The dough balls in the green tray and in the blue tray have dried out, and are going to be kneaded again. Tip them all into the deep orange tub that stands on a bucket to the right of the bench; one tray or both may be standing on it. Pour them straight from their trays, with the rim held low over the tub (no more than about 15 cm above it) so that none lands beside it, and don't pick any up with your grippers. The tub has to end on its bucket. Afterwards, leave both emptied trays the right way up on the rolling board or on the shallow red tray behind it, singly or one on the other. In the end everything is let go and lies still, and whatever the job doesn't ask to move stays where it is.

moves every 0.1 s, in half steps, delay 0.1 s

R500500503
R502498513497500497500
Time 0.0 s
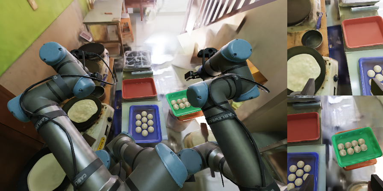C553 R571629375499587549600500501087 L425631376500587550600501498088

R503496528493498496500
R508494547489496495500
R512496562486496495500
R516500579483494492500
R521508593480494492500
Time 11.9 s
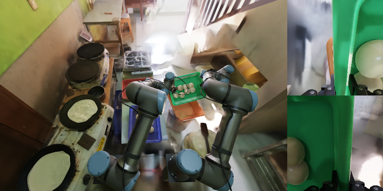C553 R649744469467590530589518542017 L568752449522595523597476509023

R490478519524496507490 L500474517526498505490
R490482516518498504490 L502480513518498504490
R492486511511498503490 L503484508513500501490
R493490504507500501490 L503488503
R494492503 L504488501
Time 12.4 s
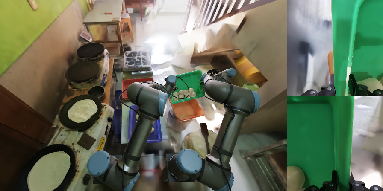C553 R648741472464583542587515546017 L567750452518591537597478507023

R494494503 L504490501
R496494504 L504490501
R494494503 L504490501
R494494503 L504490501
R494494503 L504490501
R494494503 L504490501
R494494506503498503490 L503488503504500501490
R494492509507498504490 L503486506509500503490
R495490514516498507490 L500482511517500505490
R493492516523498508490 L497480514524498507490
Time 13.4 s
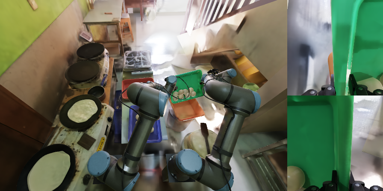C553 R648740473462581545587514547017 L567748453517590540598479507023

R492490520531498511490 L495478517531498511490
R490490521536498512490 L495476520536498512490
R490490519537498513490 L496476518538498512490
R492490514537498513490 L497478514537498511490
R497488506536498512490 L501476504537498511490
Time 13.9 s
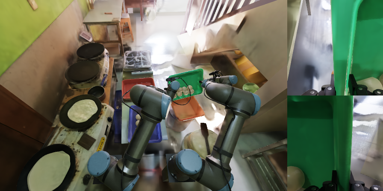C553 R647737477455563563585509552017 L566744457509578562599486504023

R500488500536498512490 L504476499536500512490
R501486493536498512490 L508474491537500513490
R503486491537498513490 L510474490537500513490
R505484486537498513490 L510472484537498513490
R505482483537498513490 L511472480536500512490
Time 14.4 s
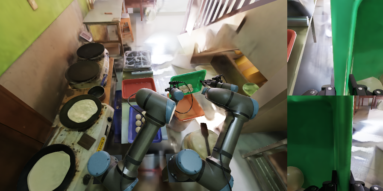C553 R648734476449538577584502554017 L566738457501557582600495502023

R503488486524498509490 L508482486524500507490
R503488486521498507490 L508484486521500507490
R503486483520500505490 L508484483520500505490
R504484479526500508490 L511478477526500508490
R505476472528500508490 L512472470528500508490
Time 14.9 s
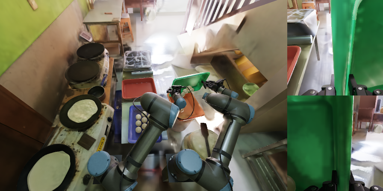C553 R649731472447518583584496554017 L568733453497539592600501502022

R508470463533498509490 L515466464533500509490
R506464459533498509490 L515462459533502509490
R505466463531498508490 L512464462531502508490
R504474473523500505490 L511474472523502505490
R501482482516500504490 L508482480516500504490
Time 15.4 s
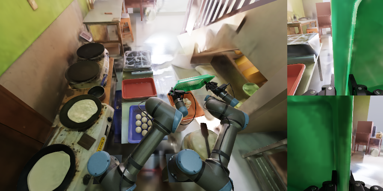C553 R651724464446494584584489553017 L570726446496516599600507503022

R500492492506500503490 L506492491506500503490
R497496497 L504496496
R497500500
R497500500
R494500500
R494500500
R496500501
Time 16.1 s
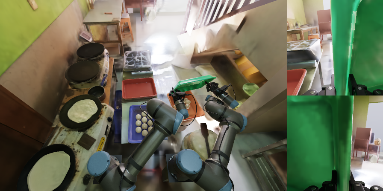C553 R652723462447490584585488552018 L570724444495511599600508504022

R496496501
R496496501
R494498500
R494498500
R494498500
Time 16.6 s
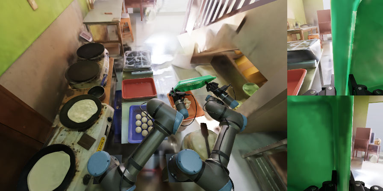C553 R652723462447490584585488552018 L570724444495511599600509504022

R496496501
R496496501
R496498501
R496500501
R496500501
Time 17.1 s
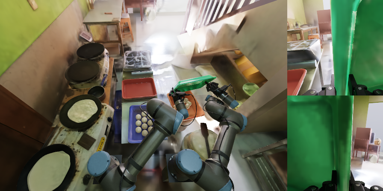C553 R652723462447490584585487552018 L570724444495511599600508504022

R494500500
R494500500
R492496500496498499490 L497496500496502499490
R487492502493498499490 L493492502491502497490
R480486503486498497490 L486484503484502496490
R476482505482500496490 L479478505482500496490
R475480503480500495490 L477478503479500496490
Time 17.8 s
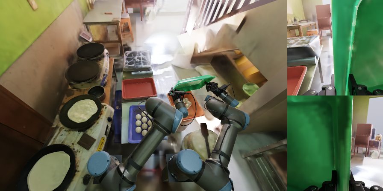C553 R650722462447495584584490553018 L568724444496518598600508503022

R468474505473502493490 L469472506472502495490
R459470505465502494490 L462466508465502494490
R451464505457502492490 L452460509457502492490
R452464504457500492490 L455460509457502492490
R452466504459500491490 L453460508457502492490
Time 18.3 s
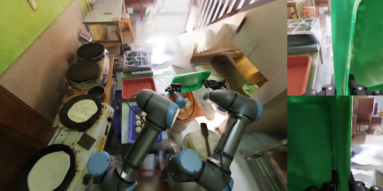C553 R643717463448520583585501553018 L560718445498543590600504500022

R452464504459500491490 L453460508459502491490
R451464502457500492490 L453460508457500492490
R451464502457500492490 L452460509457502492490
R458470501465500494490 L461466509465500494490
R463476503473500493490 L466474506473502493490
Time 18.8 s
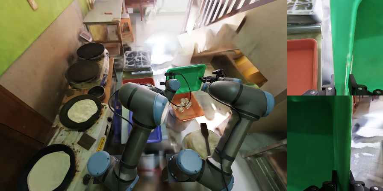C553 R632711464451550571586513550017 L550710447502571571600498499022

R470482502479502496490 L475480506477500495490
R472484503480502498490 L475480506480502495490
R472490503482502496490 L475486506482500496490
R468494505482500496490 L472492506484500496490
R465496505482500496490 L469494506483500497490
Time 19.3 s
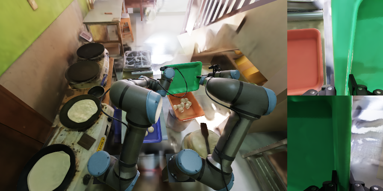C553 R626708464453563562587519546017 L543707448505582557600494499022

R466496503483500497490 L468494508482502496490
R469496503486500497490 L473494508484502496490
R470498505486500497490 L473498508487500496490
R470502505486500497490 L473500508489500497490
R465504505486500497490 L470502508486500497490
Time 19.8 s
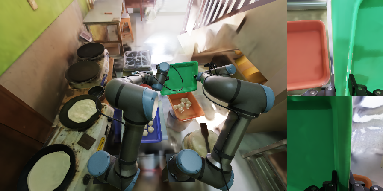C553 R620709465455572553587523543017 L537708449508589546600492499022

R466504503489500497490 L470502508486502497490
R465504505489500497490 L470502508487500496490
R466504506486500497490 L469504506487500496490
R476500505490500499490 L482500505491500497490
R477502503490500499490 L482500505491502497490
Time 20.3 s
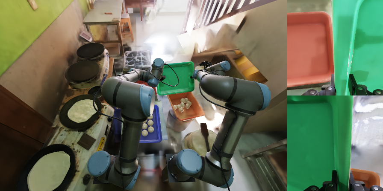C553 R613711465457578545588526540017 L530710451510593535599490500022

R476504502491500497490 L480504506491502497490
R468508505487500496490 L470508508487500496490
R468506505487500496490 L470508508487500499490
R466506506486500497490 L470508508486500497490
R466508503486500497490 L470510508486502497490
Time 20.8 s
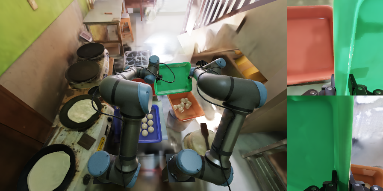C553 R607713466458583538589527538017 L524711451511596527599488501022

R475504503490500499490 L479506505491500497490
R475506503490500499490 L479508505491500497490
R473508505490500499490 L476508505490500499490
R465510505487500499490 L470510508486500497490
R466510503486500497490 L472510506486502497490
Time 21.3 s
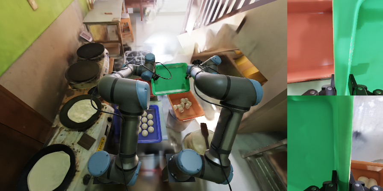C553 R602715466460586530589530535017 L519714453513597518599487501022

R466508503486500497490 L470510508486500497490
R465508505486500497490 L469510506486502497490
R475506503490500499490 L479506505490500499490
R475506503490500499490 L479508505491500497490
R475508503490500499490 L479508505489500497490
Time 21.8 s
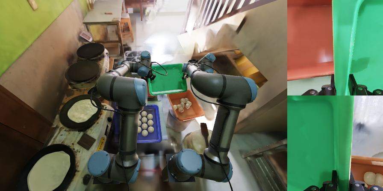C553 R595717467461590522590531531017 L512716454514599508599485502022

R466510506486500497490 L470510508486500497490
R466510506486500497490 L470510508486500497490
R468508505486500497490 L469512506487500496490
R466510503487502499490 L470512505487502496490
R475506503490500499490 L479506505491502497490
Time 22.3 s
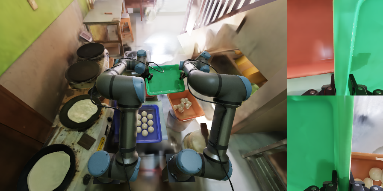C553 R589719468463592512590533528017 L506718455516599498599484504022

R475508503490500499490 L479506505490500499490
R473506505489500497490 L477508503489500497490
R466510503486500497490 L470510508486500497490
R466510503486500497490 L470510508486500497490
R468510505486500497490 L470510508486500497490
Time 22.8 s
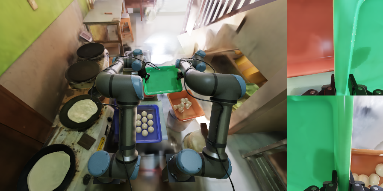C553 R583721468464593504591534524017 L500720456518598489598482505022

R466510503486500497490 L469512506486500497490
R475506503491500497490 L479508505491500497490
R476506502491500497490 L479508505491500497490
R472508503490500499490 L476508505491500497490
R468510505487500499490 L470510508487502499490
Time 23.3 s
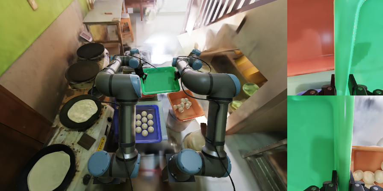C553 R578723469466594496592534521017 L494722457520596480598481506022

R468510505487500499490 L470510508487502499490
R466508503489502497490 L470510508487500499490
R465508505489500497490 L468512505489500497490
R472506503491500497490 L476508505491500497490
R473506505493500499490 L476508505491500497490
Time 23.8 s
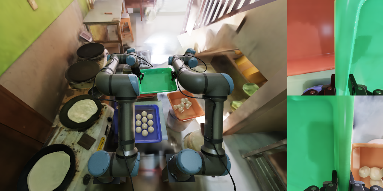C553 R571725469467594487592535517017 L488724458521593471598481508022

R472508503493500499490 L476508505493500499490
R466510506493500499490 L470512505493500499490
R466510506493500499490 L469512506494500497490
R466510506493500499490 L469512506493500499490
R466510506493500499490 L469510506493500499490
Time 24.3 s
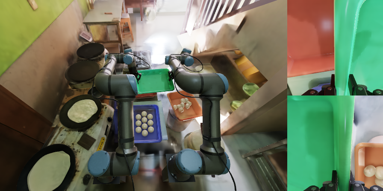C553 R565727470468593482593535515017 L481727459522591466598480509022

R466510506493500499490 L469510506493500499490
R476506502 L480508503
R477506503 L482508505
R475508503 L479508505
R466510506499500499490 L469510506497500500490
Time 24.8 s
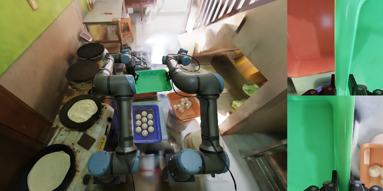C553 R559729471469592478593535513017 L476729460523590462597479509022

R463512506 L469512506
R466512506497500500490 L469512506
R466510506 L469512506499500499490
R465510508497500500490 L469510506
R468508505 L473510505497502500490
